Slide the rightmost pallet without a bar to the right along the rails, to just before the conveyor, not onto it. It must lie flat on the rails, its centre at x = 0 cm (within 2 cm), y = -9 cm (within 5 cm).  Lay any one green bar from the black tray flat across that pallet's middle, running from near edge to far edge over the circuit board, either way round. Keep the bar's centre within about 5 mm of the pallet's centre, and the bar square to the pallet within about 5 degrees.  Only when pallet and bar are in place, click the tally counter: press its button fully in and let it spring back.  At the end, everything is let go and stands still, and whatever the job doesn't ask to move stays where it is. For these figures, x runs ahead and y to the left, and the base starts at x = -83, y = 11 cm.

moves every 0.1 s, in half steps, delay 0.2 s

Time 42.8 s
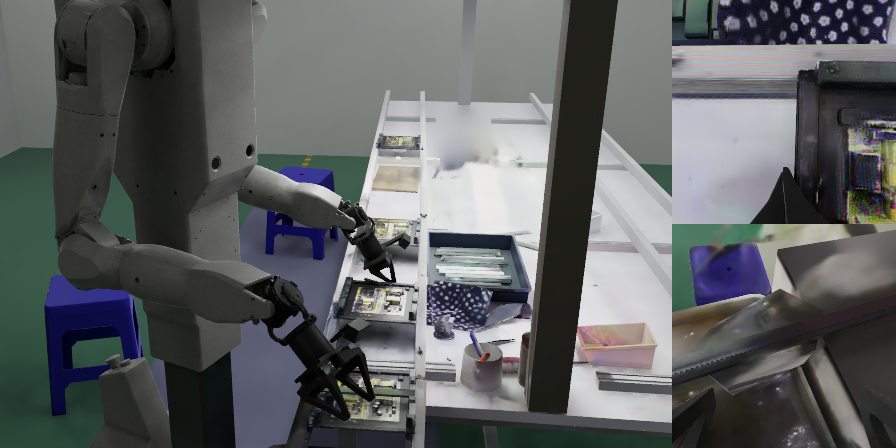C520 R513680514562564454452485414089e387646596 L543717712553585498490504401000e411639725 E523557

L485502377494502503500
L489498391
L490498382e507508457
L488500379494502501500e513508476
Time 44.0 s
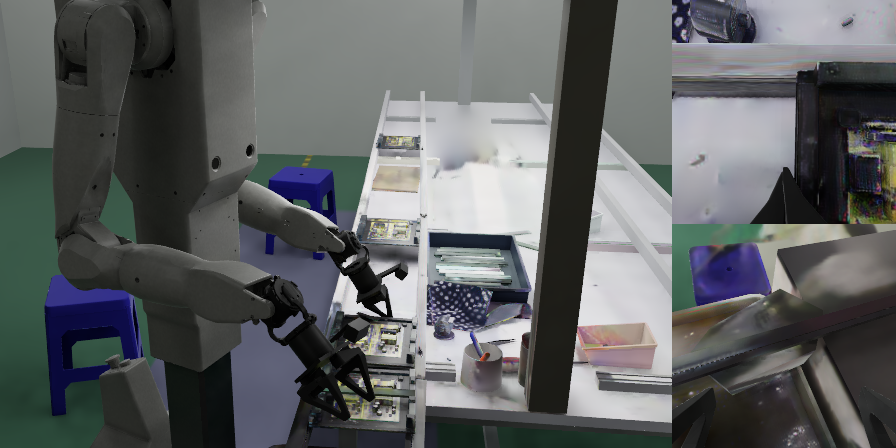C520 R513680514562564454452485414089e387646596 L537717665552585495489500401000e413641709 E523557

hold
hold
hold
hold
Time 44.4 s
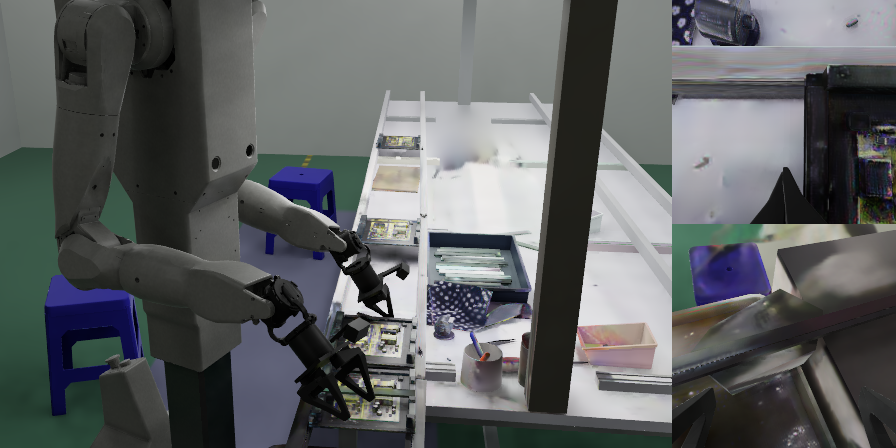C520 R513680514562564454452485414089e387646596 L538717665552585495489500401000e413642710 E523557

hold
L502486516500500498540
L506474530500500496540
L513454561501500492540
L520440584501500490528e499486593
L542448616501500492515e519486607
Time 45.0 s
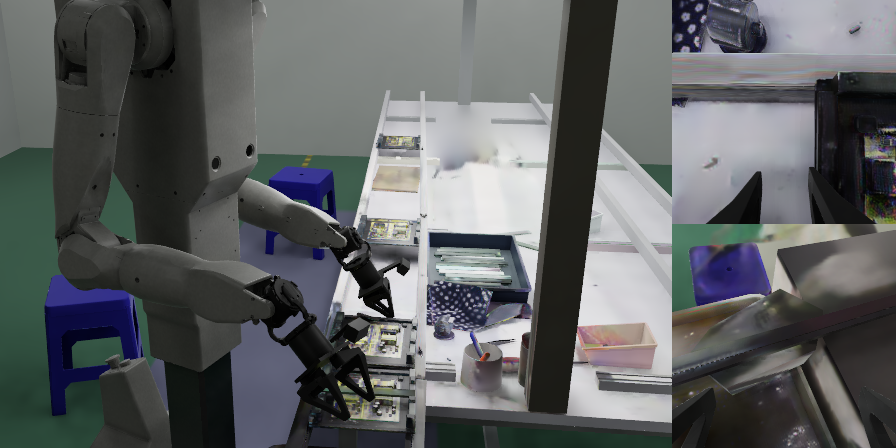C520 R513680514562564454452485414089e387646596 L538714668553585494489500401036e413641713 E523557

L562460634503500494506e537488606
L582476645505498493500
L583492625
L582500617
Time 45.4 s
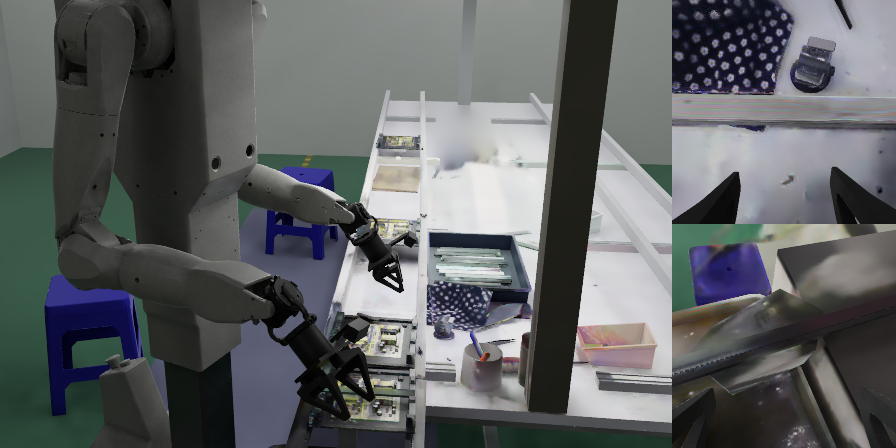C520 R513680514562564454452485414089e387646596 L548704690557582494490500400056e416639729 E523557

L587498619
L589496620
L589496624
L591494626504498500500e585472574
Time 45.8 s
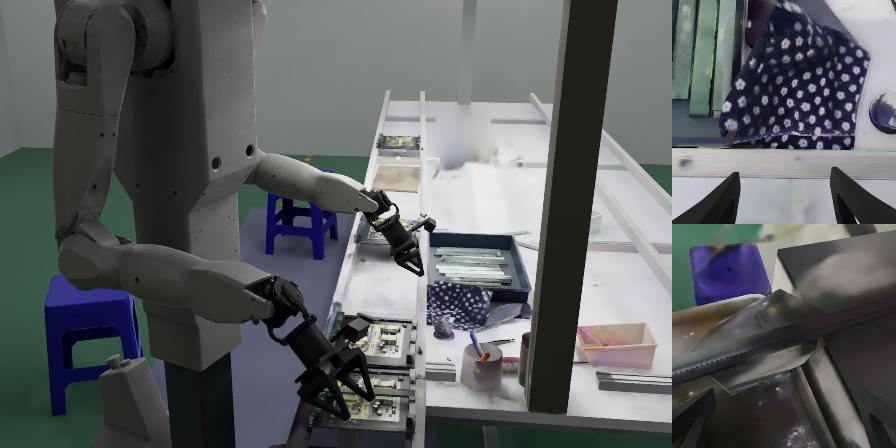C520 R513680514562564454452485414089e387646596 L563705713557582493490499401056e429637742 E523557

L591494622e587468572
L593494626
L596492634
L593500624504496498500
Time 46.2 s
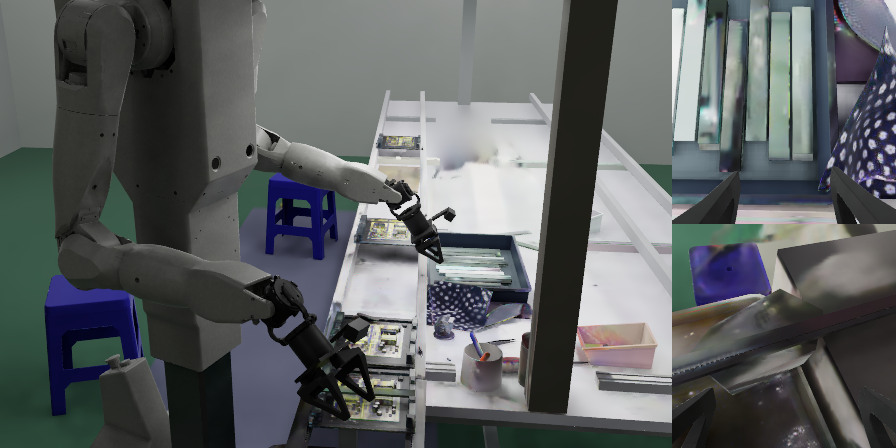C520 R513680514562564454452485414089e387646596 L579706736556583494490499400056e444633755 E523557

L590512612504496500500
L585534587506496503500
L576552565509496507500
L561560541507496507500
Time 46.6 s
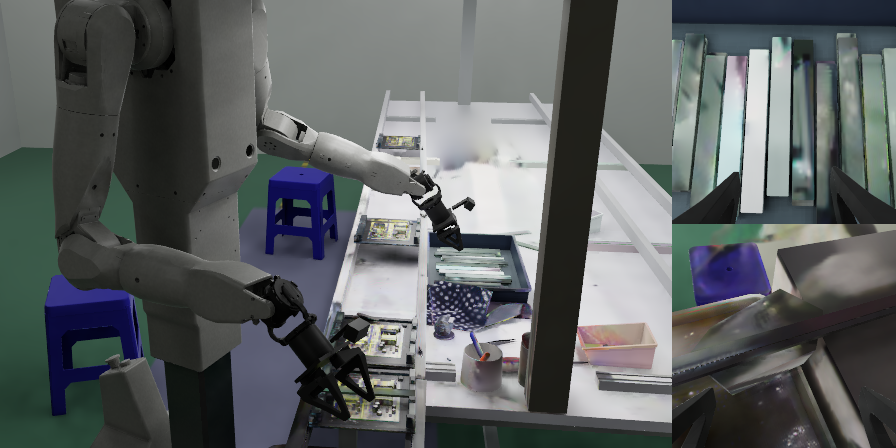C520 R513680514562564454452485414089e387646596 L596707761556583497492502400056e462627761 E523557

L554558530507496505500e592494461
L541544521506496503500
L531530510504498504500
L521508506
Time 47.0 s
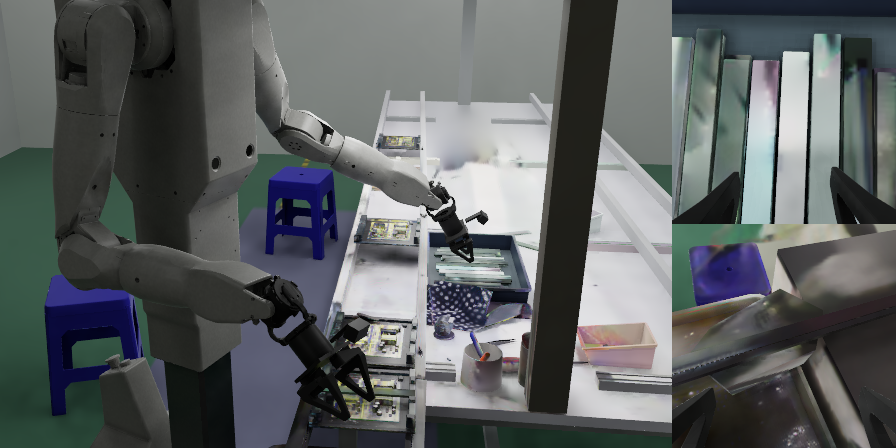C520 R513680514562564454452485414089e387646596 L604721768551586502495505400056e479626756 E523557

L511496505
L504496502
hold
hold
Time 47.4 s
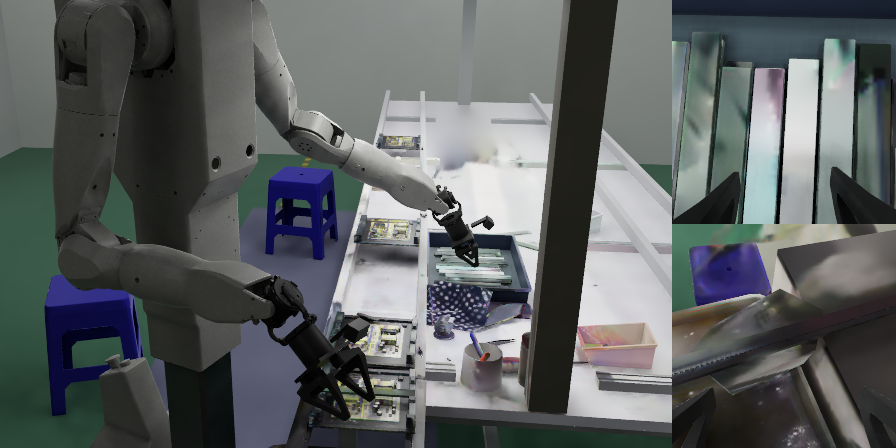C520 R513680514562564454452485414089e387646596 L608723768550587503496506400056e485626752 E523557

hold
L503512506502502500510
L503524508504504500510
L503530506502502500506
L506528497
L497524494
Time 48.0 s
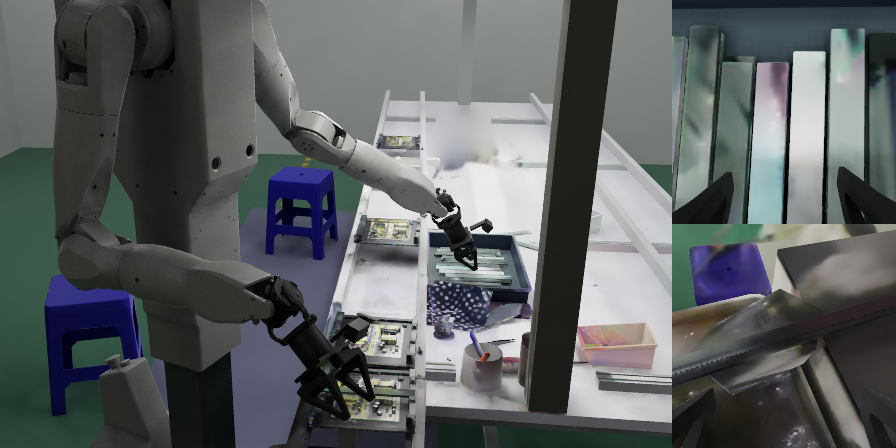C520 R513680514562564454452485414089e387646596 L607726770550587504494508401065e487626751 E523557

L487524491
L484518482
L485514472
L482514466
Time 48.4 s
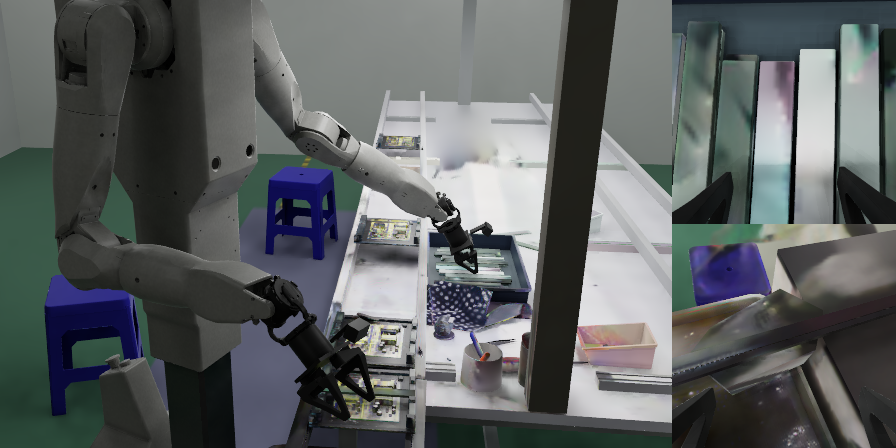C520 R513680514562564454452485414089e387646596 L608729770552585504494508401065e489626749 E523557

L482514466
L493502477492504503500
L508490485484508504500
L502500500482508504500
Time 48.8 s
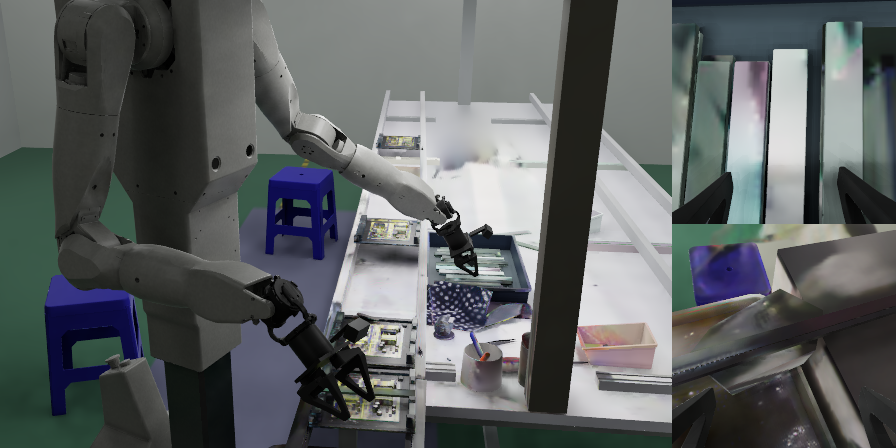C520 R513680514562564454452485414089e387646596 L607729765552585503493508401065e487627749 E523557

L489516509484508504500
L488516520492504503500
L491512529
L491510527
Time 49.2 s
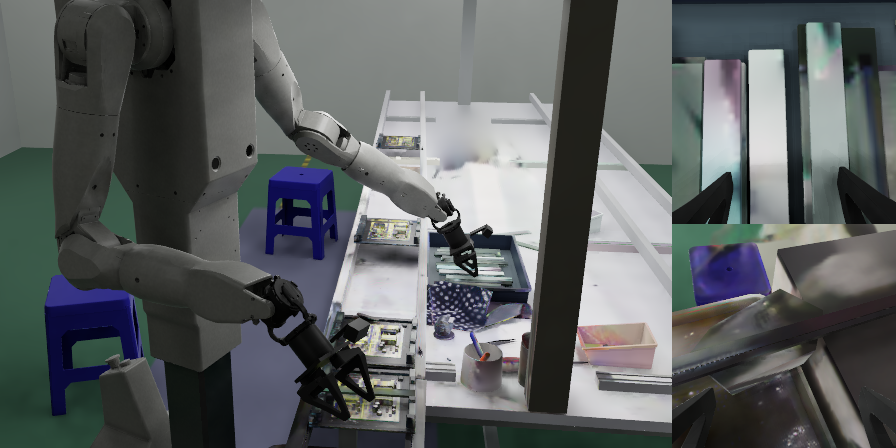C520 R513680514562564454452485414089e387646596 L608729764551586490486496401065e489625750 E523557

L491510525
L498488516506496501500
L505468507512492501500
L500476496510494501500
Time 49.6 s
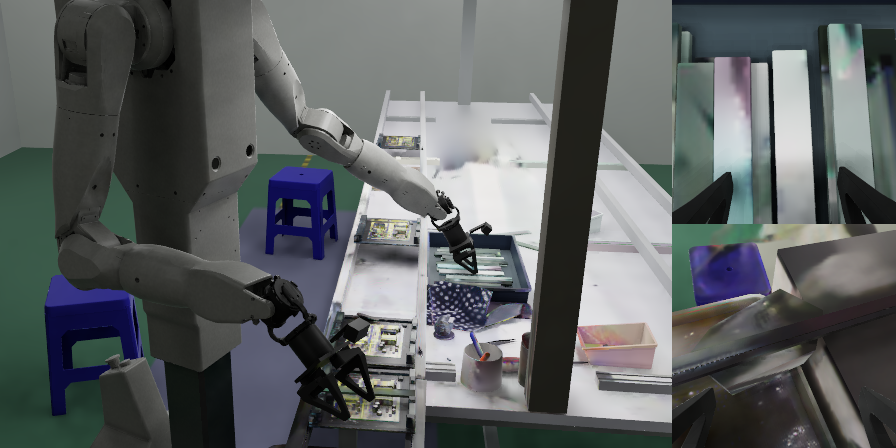C520 R513680514562564454452485414089e387646596 L608729769550586490487497401065e491624750 E523557

L497490492508496499500
L496508486
L490522483
L494518485
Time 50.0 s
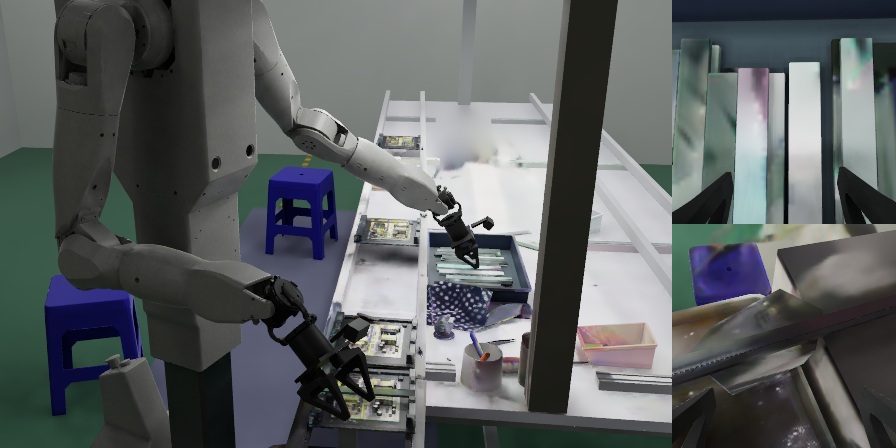C520 R513680514562564454452485414089e387646596 L609724769551586499491505401065e487624753 E523557

L498512486
L505502491
L504500496
L504498496
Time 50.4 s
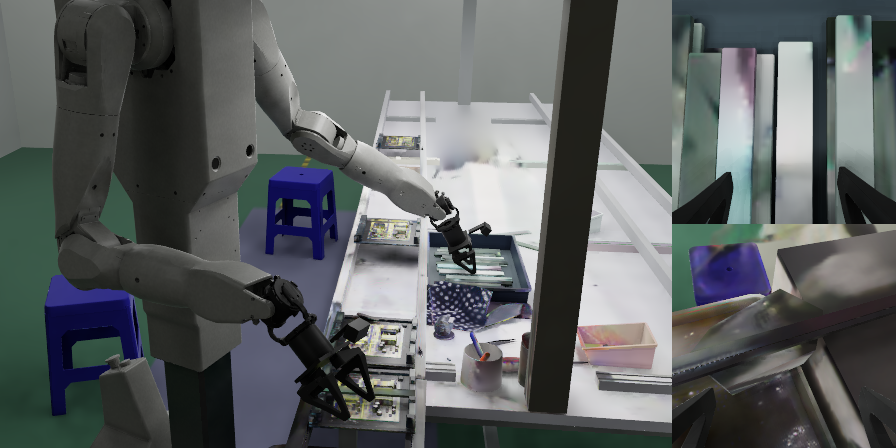C520 R513680514562564454452485414089e387646596 L607728767550587499491504400065e487626751 E523557

hold
hold
hold
L498502498500500500469
L497502494500500500469
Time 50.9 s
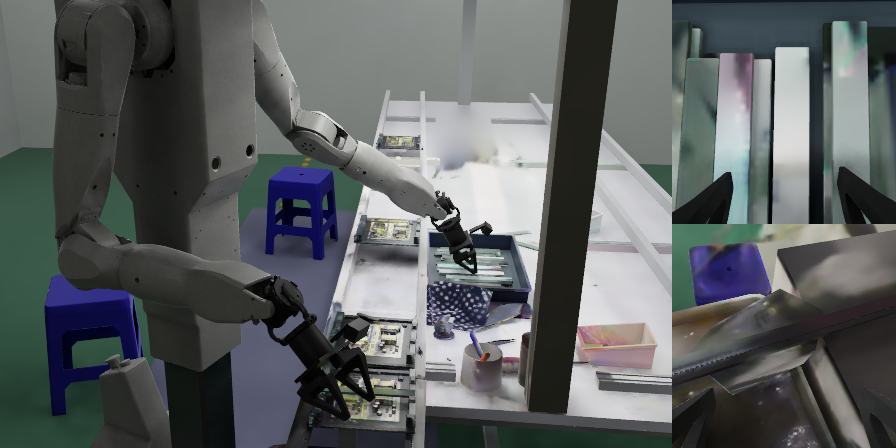C520 R513680514562564454452485414089e387646596 L607728767550586499491504400065e487626751 E523557

L498506496500500500481
L497510492
L497514494
L497514494
